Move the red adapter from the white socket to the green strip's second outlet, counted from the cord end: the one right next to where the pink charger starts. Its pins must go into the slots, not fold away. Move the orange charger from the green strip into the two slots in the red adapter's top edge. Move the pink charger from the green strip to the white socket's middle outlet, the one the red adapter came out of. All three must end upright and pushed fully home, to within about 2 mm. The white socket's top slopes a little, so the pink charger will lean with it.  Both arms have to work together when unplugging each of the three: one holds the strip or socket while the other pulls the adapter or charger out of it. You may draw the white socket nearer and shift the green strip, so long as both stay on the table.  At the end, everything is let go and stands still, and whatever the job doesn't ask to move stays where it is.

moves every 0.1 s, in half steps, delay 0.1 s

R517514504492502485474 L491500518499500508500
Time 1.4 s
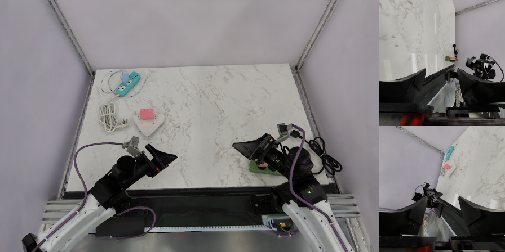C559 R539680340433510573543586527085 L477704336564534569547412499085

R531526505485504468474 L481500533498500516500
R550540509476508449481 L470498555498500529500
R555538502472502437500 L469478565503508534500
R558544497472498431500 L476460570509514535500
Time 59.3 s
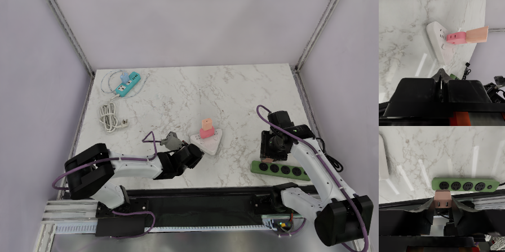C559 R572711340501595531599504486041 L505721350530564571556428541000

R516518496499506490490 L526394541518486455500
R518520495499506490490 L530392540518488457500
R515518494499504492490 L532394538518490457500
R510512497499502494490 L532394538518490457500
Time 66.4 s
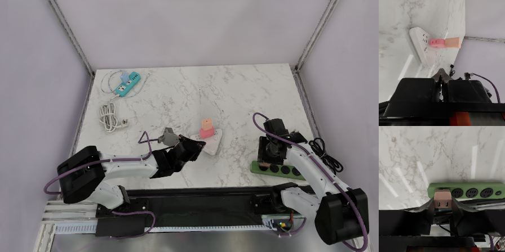C559 R573723340504595532599502484041 L509708356536552578539416539000

R505528479490502498490
R505530477487502496490
R506536471483502496490
R506534471485502496490
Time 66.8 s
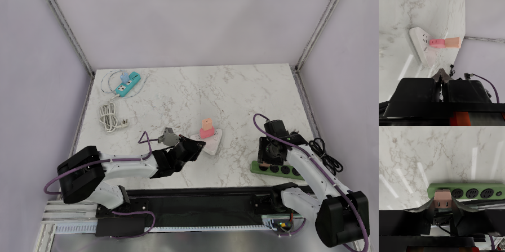C559 R573723340504594533599501485041 L509708356536552578539416539000

R506532473486504498490
R504524475486502498490
R504524473486502498490
R504516483492504499490
R501506492496504501490
R501506492
R501508492
R501508492
R501508492
R501508492
R501508492
R501508492
R501508492
R501508492
R501508492
R501508492
R501508492
R501508492
R501504496498502500530 L506512511
R500502500500500500530 L511524523
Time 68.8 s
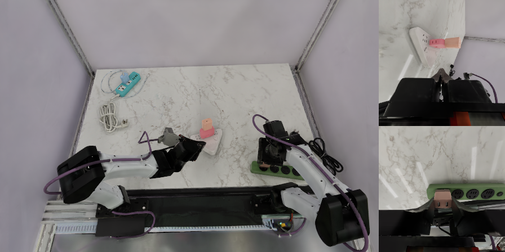C559 R573724340504595532599501485042 L509708356536552578538416538000

R500502500500500500529 L519538534
L524552539
R503476491496500499500 L528550538
R503452481491500497500 L536540537500506498500
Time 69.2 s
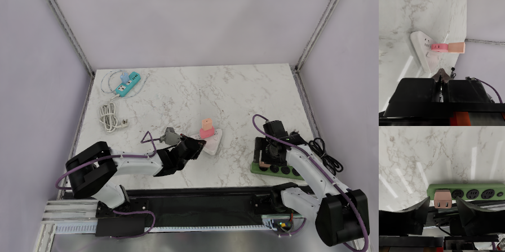C559 R573724340504595532599501485070 L509715361532553578539417540000

R494414489491498497500 L540528536501508494500
R482384503494494499500 L542520538503508493500
R450394534498488500500 L539506529503508493500
R427424551496484501500 L533494519503508493500
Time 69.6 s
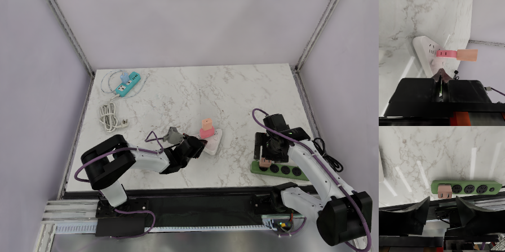C559 R570710343502594534599502489070 L512721365532554578540418540000

R419462551491482497500 L526488510503508493500
R427476549491486497500 L521490507501506496500
R440476545498490498514 L519494507499506496500
R445468549504492499514 L517496506
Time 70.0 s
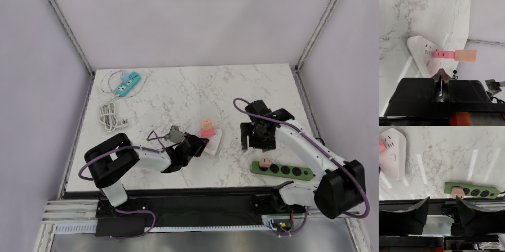C559 R557708350499596527600501502074 L513720366534552578538416539000

R445470549504492499511 L515498506
R445474549502490500500 L509502503
R447476548502490498500 L504504499
R445474549502490500500
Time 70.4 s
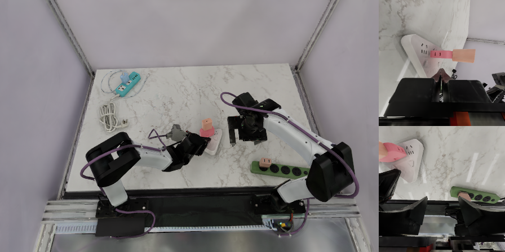C559 R548706356497597526600501508084 L515720366537552577538416539000

R444474547500488500500
R446476544500486498500
R446476543498486498500
R447478538498484498500
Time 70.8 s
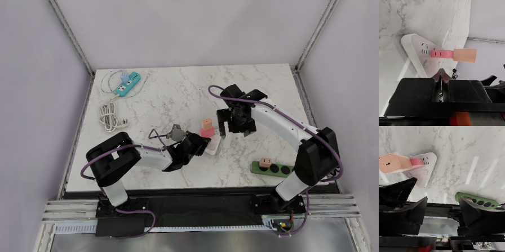C559 R538704364495596526599501514084 L515720366537552577539416539000

R447478536496482499500
R448478534496480499500
R446478534495480497500
R446478532495480497500
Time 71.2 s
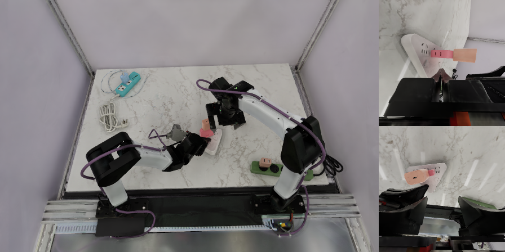C559 R529703371493597525598502521084 L515720366537552577539416539000

R448478532495480497500
R450480530493480497500
R452480529493478497500
R452480529493478497500
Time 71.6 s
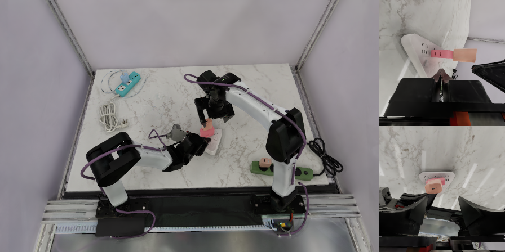C559 R519701378491597524596502529084 L515720366537552577539416539000

R463482520493480495500
R473484512493484495500
R492486499493488495500
R505488491493492495500
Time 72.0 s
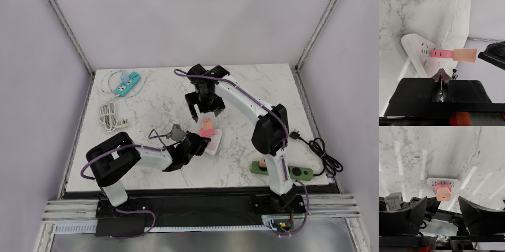C559 R511701383489597522594502535084 L515720366537552577539416539000

R511488490495494497500
R509486493498494498500
R505486495
R505486495
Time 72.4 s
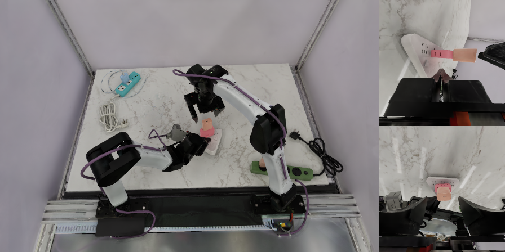C559 R512701382490597520593502536084 L515720366537552577539416539000

R506486497
R504488499
R502492500
R502494500
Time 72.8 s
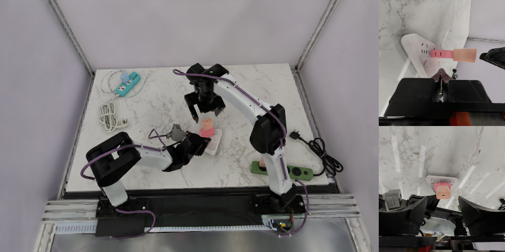C559 R513700382491598520592501538084 L515720366537552577539416539000

R502496502
R500496502
R500496502
R498496500
R498496502
R498496502
R500496502
hold
L501514508
L500528516
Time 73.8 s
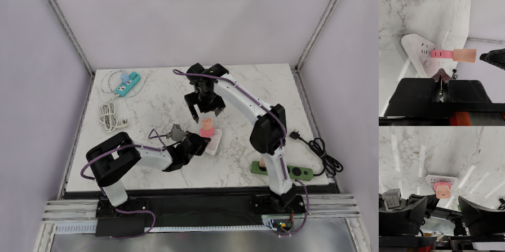C559 R513700382491598520592501538084 L515720366537552577538416539000

L500542514
L501546506
R501518496 L501540494500504502500
R505536491503502504500 L496534488499506504500
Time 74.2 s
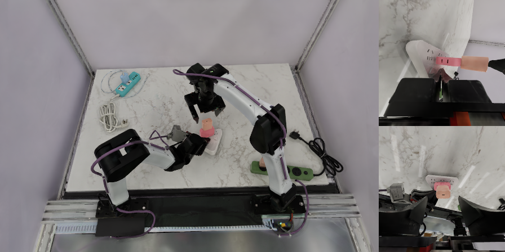C559 R513700382490598520592501538084 L515726369535552578538416539000

R506558485 L489542481495506509500
R504572485 L482552476492508515500
R495574495 L483542478492506513500
R493578497503502506500 L485532478494506511500
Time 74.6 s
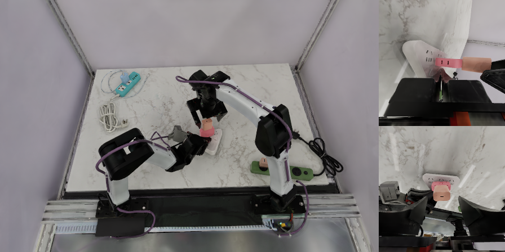C559 R515708378491598519592501538084 L516726370536550579536415538000

R493574497503502506500 L485532478494506511500
R493568495503502506500 L485534478494506511500
R491554497505502505500 L485534478494506511500
R491544497505502505500 L485534478494506511500
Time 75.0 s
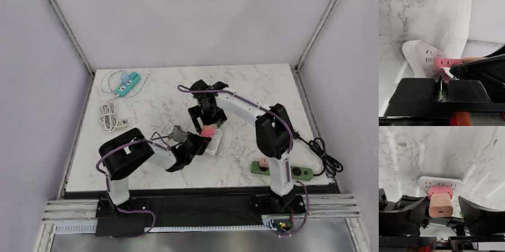C559 R516718377490598519592502538084 L516726370536550579536415538000

R491528497 L483534478494506511500
R491518497 L485534478494506511500
R493510497 L485534478494506511500
R497510494 L485532480492506513500
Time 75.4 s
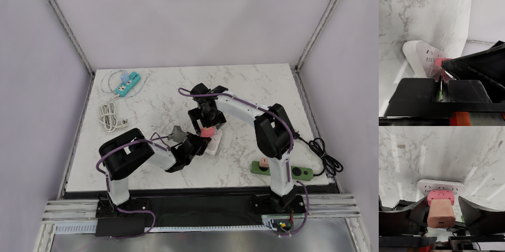C559 R515720378488597521592503538084 L516726370536549579535414537000

R499510492 L485532482492506513500
R500510490 L485532484492504513500
R500510490 L485532484492504513500
R501508492 L488528486492504513500
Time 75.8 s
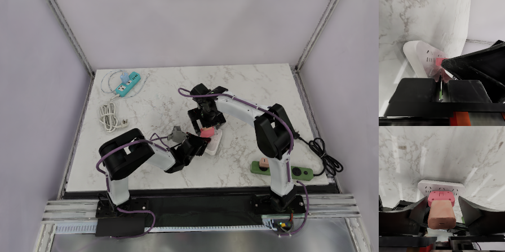C559 R515721377488597521592503538084 L515726370537549579535414537000

R500504498 L488528488492502511500
L488528488492502511500
L488526488492502511500
L488526490494502511500
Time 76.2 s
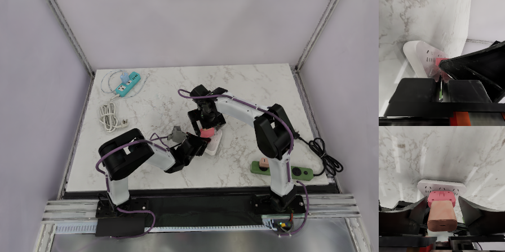C559 R515722377489597521593503537084 L515726369537549579536414537000

L488526490494502511500
L491526491493502509500
L489526492493502509500
L489526492493502509500
L490526489493502509500
L492526489493502509500
L492526489493502509500
L491526491493502509500
L491526491493502509500
R500500500500500498460 L491526491493502509500
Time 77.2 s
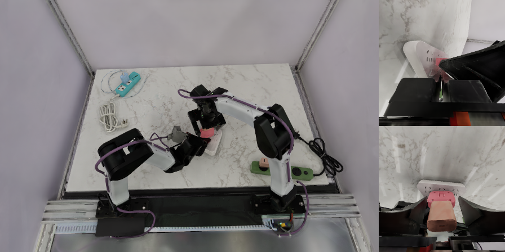C559 R515722377489597521593503537084 L515726369537550579536414537000

R500500500500500498460 L490526489493502509500
R500500500500500498460 L490526489493502509500
R504500501500500498460 L490526489493502509500
R504500501500500498460 L490526489493502509500
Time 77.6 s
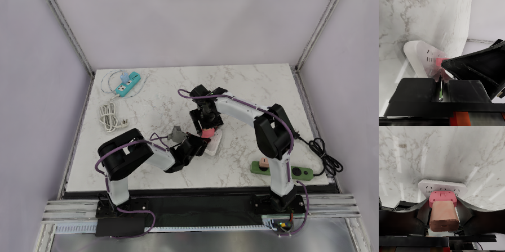C559 R514722376488597520593504537065 L515726369537550578536414537000

R504500501500500498460 L491526491493502509500
L486546486492502513500
L479566483489502518500
R506492499499500496490 L477574479489504520500
R508486497497500494490 L475580480487502522500
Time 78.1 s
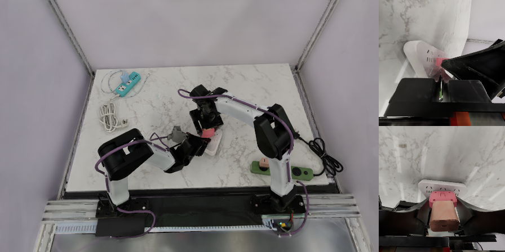C559 R514722376488597520593504537065 L515726369537549579536414537000

R508476499 L475580480485504522500
R504468501 L473580480485502524500
R502460502 L470580478484502527500
R501454504 L470580478484502527500
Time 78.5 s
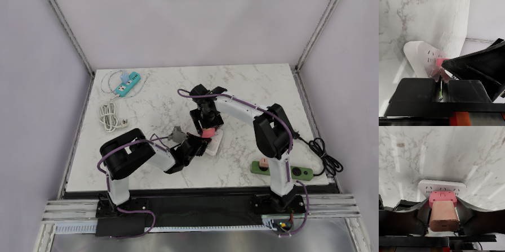C559 R515721376490598519593502537065 L516726369539548579534413536000

R497450507 L466580479484500529500
R496452511 L465580481484500529500
R497466509503500504490 L466578479486500526500
R497478509 L467578481486500526500
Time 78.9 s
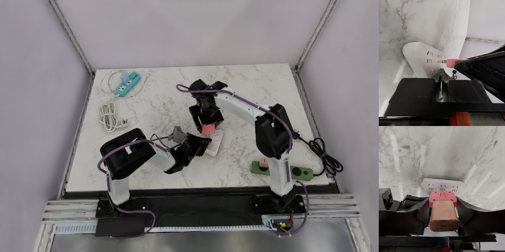C559 R514714378490598520593502537065 L516726369540548578534413536000

R497486507 L466578479486500526500
R495488507 L467578481486500526500
R495492507 L478542489491498518500
R497496505 L490504500495498509500
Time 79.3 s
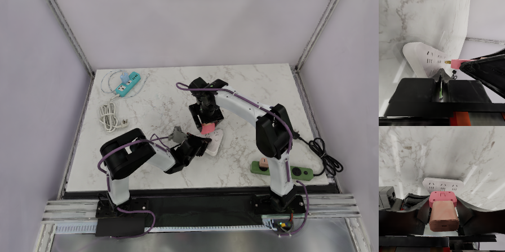C559 R514713378490598520593502537065 L516726369540548578534413536000

R497496505 L488508498495498509500
R495496505 L488508498495498509500
R495496505 L492510501497498507500
R495496505 L494510501499496506500
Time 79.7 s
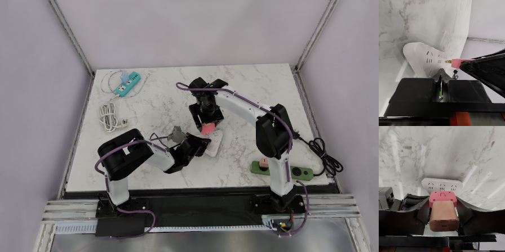C559 R514713378490597520593502537065 L516726368539550578536414537000

R496498503 L494510503499496504500
L494510503499496504500
L492510503499496504500
L494510503499496504500
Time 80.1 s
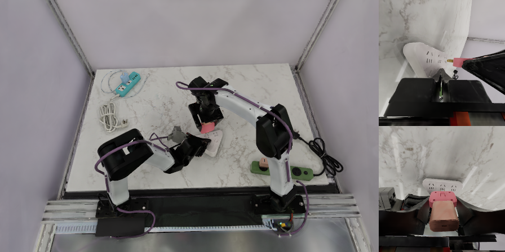C559 R514712378489597520593503537065 L516726368539550578536414537000

L494510503499496504500
L494510503499496504500
L494510503499496504500
L494510503499496504500
L492510503499496504500
R510478499 L503490508503498495500
R520454497502504500490 L514470510508500487500
R563446474506512499490 L514470510508500487500
R608444453508520501490 L515472508508500487500
R649454427510528500490 L516472510508500487500
R665464425514532500490 L516472510508500487500
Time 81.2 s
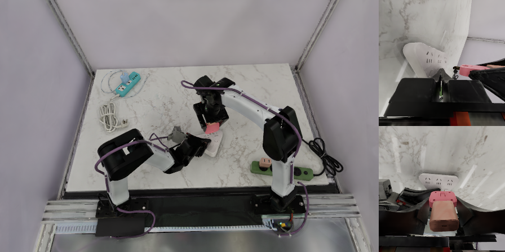C559 R525706372490597521594502533065 L516726368539549578536414536000

R657482430518532499490 L514474510506498489500
R652500435518534497490 L513474508506498489500
R654508436518534495490 L525442517515498476500
R656508436518534495490 L534410527525498462500
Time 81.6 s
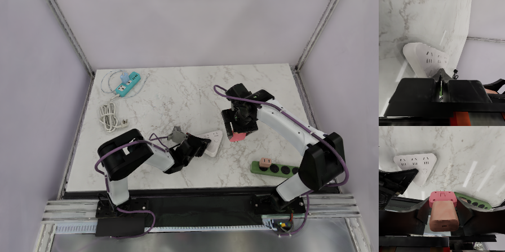C559 R549702359492595529598503517065 L516726368540549578536414536000

R658508436517532493490 L537386529526498458500
R658510432515528494490 L539360533529496453500
R653516429511524492490 L537346533526494456500
R646524421505520493490 L535334533526494458500
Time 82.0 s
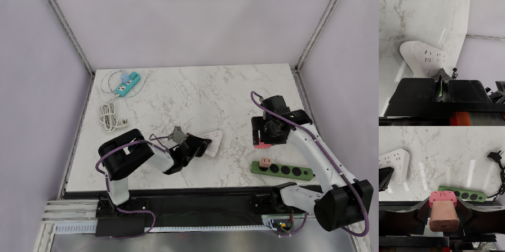C559 R574701350501591542600501496065 L517725368543547577535413534000

R626540422499514494490 L542340524524504460500
R608552427497508496490 L553358514521514464500
R567566447 L570378494518532471500
R532574469494488503490 L584390479517546477500
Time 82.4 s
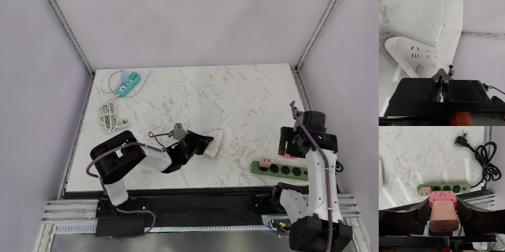C559 R595704338511589543598498479065 L519719366549546574536412530000

R503558491498482502490 L596386467517560477500
R495536507502486502490 L607380462517568477500
R500516512506492501490 L611380457517574479500
R501512510506496501490 L610386453515578482500
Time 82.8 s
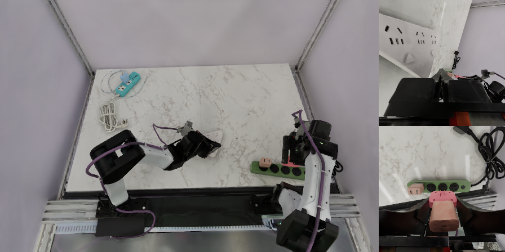C559 R595710336508591542599498486065 L529718357568550554547414520000

R499514506 L608402449514578484500
R499514504 L603422446512580488500
R498512502 L597450443509578491500
R498508502 L594464441509578493500
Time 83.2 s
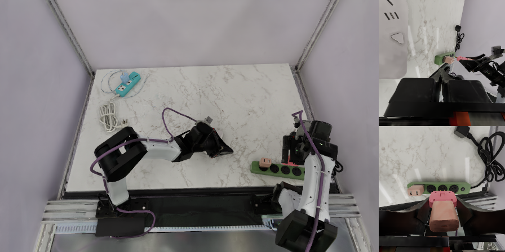C559 R595711337507590543599499487065 L540715348581554523555416502000

R500504502 L582466453510562488500
L570464467512548484500
L554450482513530478500
L547436501512516474500
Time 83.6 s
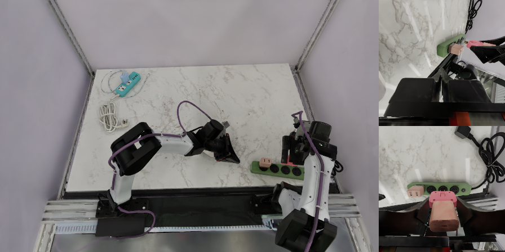C559 R595711338506590544599499488065 L545722339580560498559420490000

L547422515514506472500
L550416523516502469500
L551416527516500469500
L551416529516498469500
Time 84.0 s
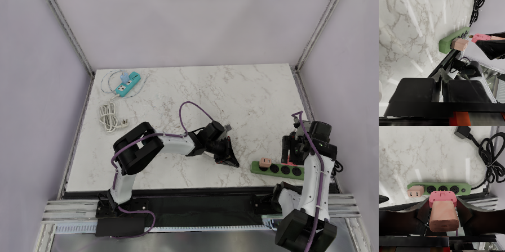C559 R595711338506590544599499487065 L545722338580560495559420488000

L547422527514498472500
L537438521513498476500
L524454513509498480500
L517466508506498485500
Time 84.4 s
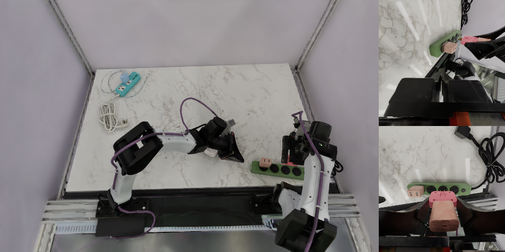C559 R595711338506590544599499487065 L550716341585553498552416484000

L511476506504498489500
L507482503503498493500
L502488502
L498494500
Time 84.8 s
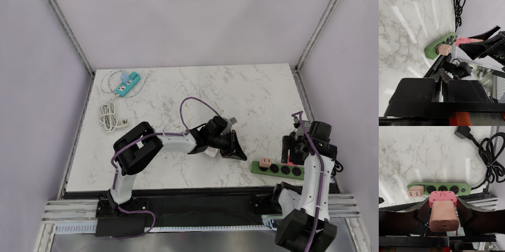C559 R595711338506590544599499487065 L552713342587549499549414484000

L498496500
L496496501
L496498501
hold
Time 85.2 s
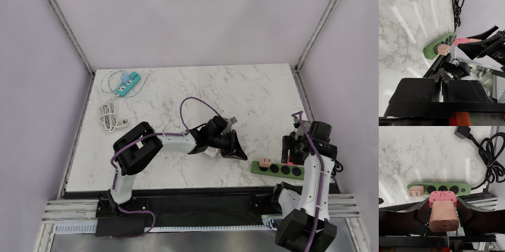C559 R595711338506590544599499487065 L552712342587549499548414483000

L496504501
L496508501
L496510501
L496510501
L496508501
R502508498498502500490 L496508501
R505514495496502501490 L496508501
R505518495 L496508501
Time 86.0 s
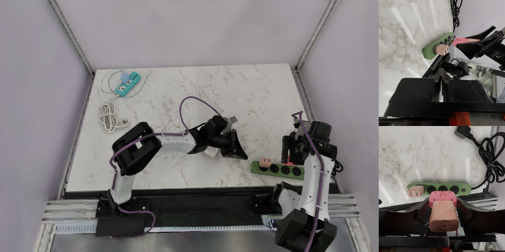C559 R595712337506590543599500487065 L552712342588548500548414483000

R506516499 L496508499
R503514504 L496508499
R503510510 L498506498
R506508511506498497490 L498506500
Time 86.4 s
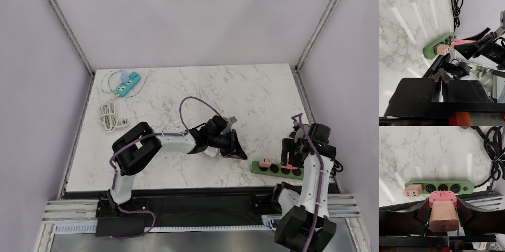C559 R595715335505592540599501486065 L552712342587549500548414483000

R506506513508498497490
R506504513508498497490
R506502513508498497490
R506498515508496497490
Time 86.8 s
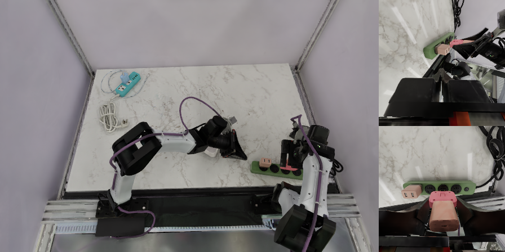C559 R595717335505592539599501485065 L551713342587549500549414483000

R506496515508496497490
R504494514508496497490
R504496514506496497490
R502496514506498497490
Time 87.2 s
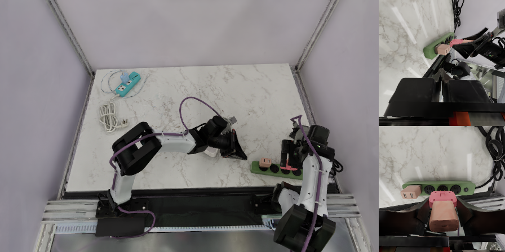C559 R596717335506591540599500485065 L551713342587549500549414483000

R502496512506498497490
R501496508
R501498504
hold
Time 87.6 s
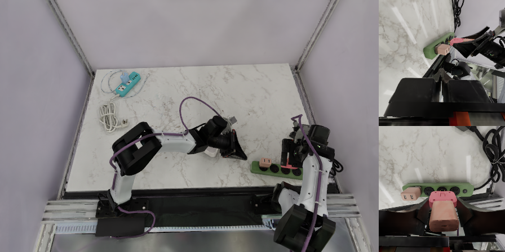C559 R596717337507591542599500486065 L551713342587549500548414483000

hold
hold
hold
R498502500
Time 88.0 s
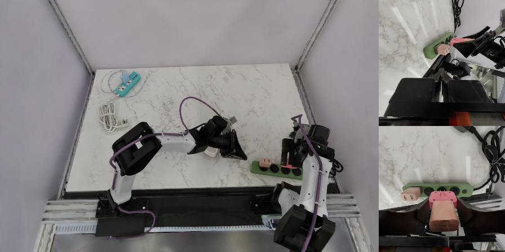C559 R596717337507590542599499486065 L551713342587549500548414483000

R496504503500498500490
R498506502
R500506502
R502506502
R502506502
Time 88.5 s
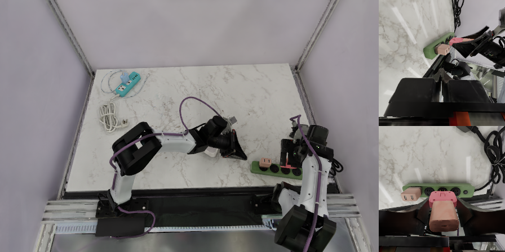C559 R596717337506590542599499487065 L551713342587549500548414483000

R502508502
R502508502
R502510502
R502510502
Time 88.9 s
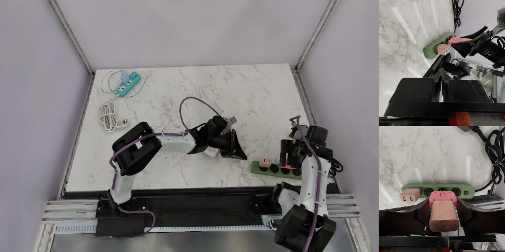C559 R596719337506590542599499487065 L551713342587549500548414483000

R502508502
R502504502
hold
hold
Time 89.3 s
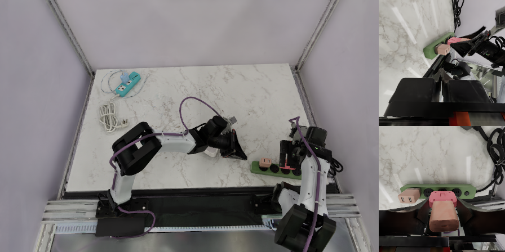C559 R596720337506590542599499487065 L551713342587549500548414483000

hold
R502506500
R500512498
R499518496
R499518494500500502490
R496524488494502503490
R493530483491500505490
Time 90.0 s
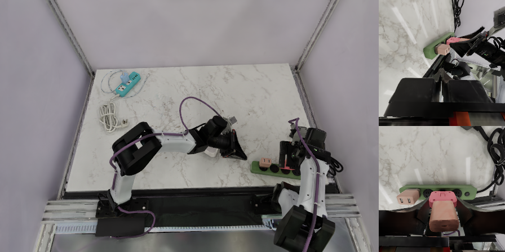C559 R596721337507590543599499487065 L551713342587549500548414483000

R491534477487500506490
R490540473485502506490
R488538473485500506490
R490530475487502506490
